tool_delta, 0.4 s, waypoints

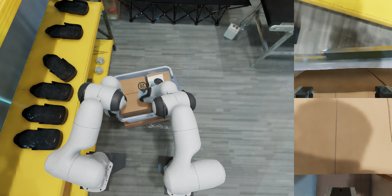R 36 1321 481, -17 98 -4, -21 0 98, 0. L -254 1305 422, 5 100 1, -21 0 98, 70. Camera 1120, 0 94 33, 100 0 0

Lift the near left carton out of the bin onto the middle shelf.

R497501525500500500500 L502502531499500500500
